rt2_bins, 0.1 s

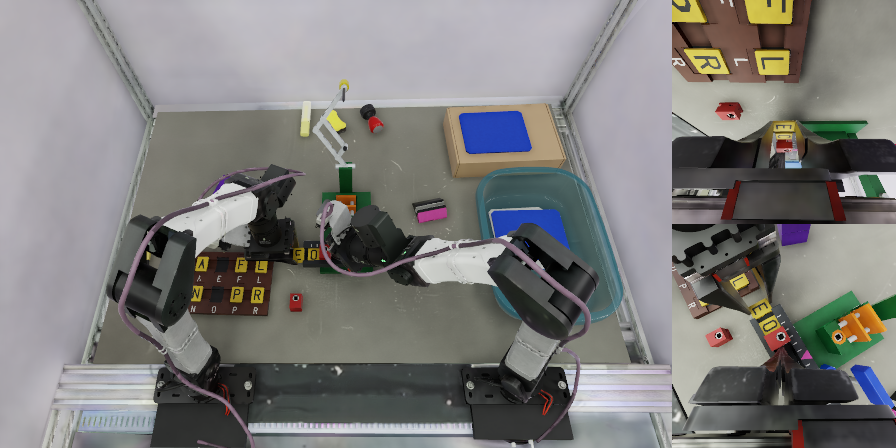R 267 47 62, 42 70 -58, 86 -51 0, 0. L 273 143 51, 1 -2 -100, 100 0 1, 35. Camera -167 8 959, 49 4 -87, 1 -100 -4

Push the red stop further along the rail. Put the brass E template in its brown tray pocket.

0 128 128 128 128 128 128 255 128 142 131 132 129 127 185
